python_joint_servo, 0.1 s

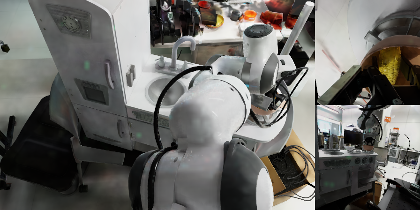R joints 7 53 -43 -76 13 127 19, 690 -354 322, -1 -37 -93, 72 64 -26, 40. Camera 156 39 1047, 60 -1 -80, -2 -100 0
arm.servo_j([0.130, 0.925, -0.745, -1.332, 0.233, 2.216, 0.338])
arm.gripper.move(0.040)

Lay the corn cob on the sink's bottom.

arm.servo_j([0.115, 0.948, -0.739, -1.300, 0.237, 2.218, 0.340])
arm.gripper.move(0.000)
